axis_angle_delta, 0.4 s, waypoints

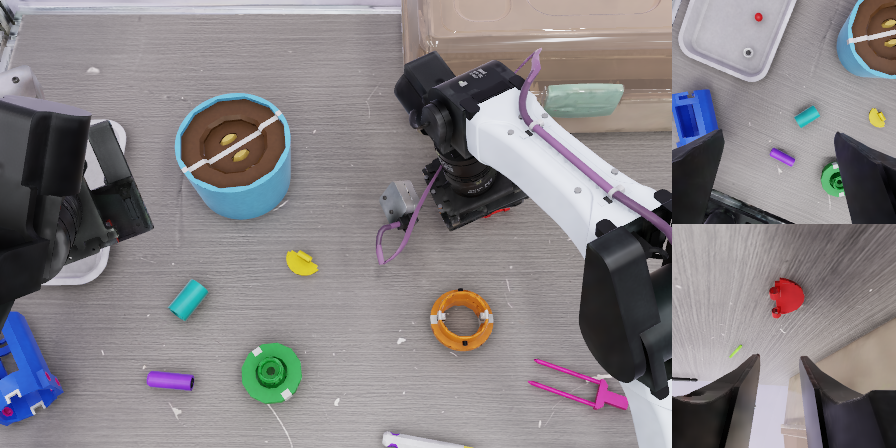R 421 -163 61, 11 -23 -97, 93 36 2, 34. L 281 284 257, 63 28 -73, 40 -92 -1, 90. Camera 0 8 856, 42 4 -90, 2 -100 -4

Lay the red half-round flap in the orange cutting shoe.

right position: 0.0 0.0 -0.3; rotation: -0.16 0.87 -0.46 0.4; gripper: 3.3
